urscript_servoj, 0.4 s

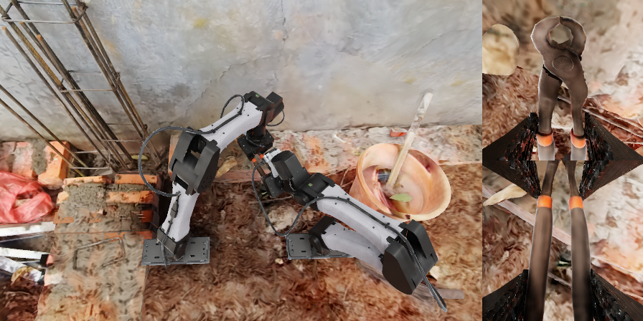R joints 39 52 28 -27 6 7, 211 -84 84, 54 30 -79, 49 -87 0, 56. L joints -41 120 103 -75 3 -71, 291 -38 88, -6 -2 -100, 48 -88 -1, 46. Camera -177 32 948, 46 -2 -89, -4 -100 0
servoj([0.6804, 0.9123, 0.4849, -0.4776, 0.0982, 0.1182]) # right
rq_move(103) # right
servoj([-0.7183, 2.0922, 1.7994, -1.3084, 0.0580, -1.2326]) # left
rq_move(131) # left

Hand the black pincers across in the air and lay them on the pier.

servoj([0.6828, 0.9077, 0.4812, -0.4735, 0.0996, 0.1201]) # right
rq_move(22) # right
servoj([-0.7156, 2.0923, 1.7959, -1.3071, 0.0573, -1.2291]) # left
rq_move(255) # left
